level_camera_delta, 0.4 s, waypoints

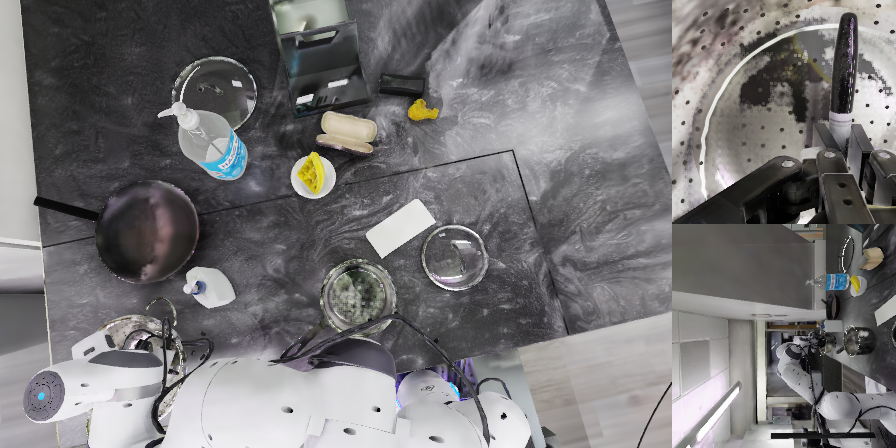R -459 885 -210, -6 99 -11, -26 -12 -96, 11. Camera 935, -2 99 15, 100 2 0

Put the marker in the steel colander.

R498506504503500501489
